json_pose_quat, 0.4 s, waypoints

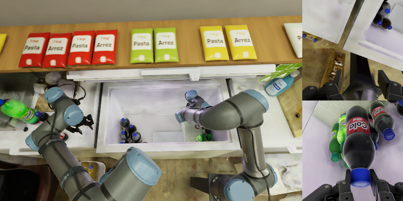R 447 -260 332, -38 -42 -83, 72 -69 2, 30. L 265 484 700, -26 -15 -95, 47 -88 1, 56. Camera 66 84 1634, 39 5 -92, 5 -100 -3
{"right": {"position": [0.447, -0.260, 0.332], "rotation": [0.124, 0.880, 0.373, -0.267], "gripper": 0.030}, "left": {"position": [0.265, 0.484, 0.700], "rotation": [0.040, 0.959, 0.240, -0.148], "gripper": 0.056}}

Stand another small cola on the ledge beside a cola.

{"right": {"position": [0.447, -0.261, 0.243], "rotation": [0.123, 0.878, 0.361, -0.288], "gripper": 0.020}, "left": {"position": [0.265, 0.611, 0.746], "rotation": [0.043, 0.958, 0.221, -0.178]}}
